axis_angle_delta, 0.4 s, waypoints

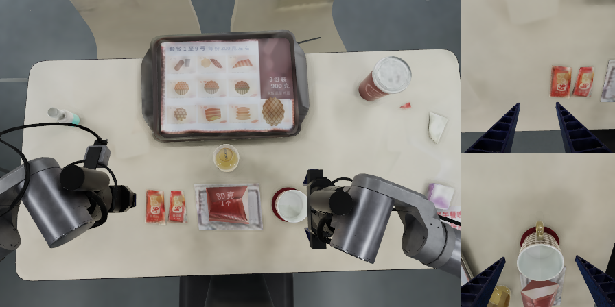R 248 -179 91, -1 0 -100, -100 -2 1, 103. L 261 263 114, -1 -1 -100, 3 -100 1, 54. Camera 299 2 860, 10 0 -100, 0 -100 0

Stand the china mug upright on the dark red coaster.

right position: 1.0 -9.8 1.8; rotation: 0.25 -0.88 0.40 0.5; gripper: 10.3
left position: 0.0 0.0 0.0; gripper: 5.3
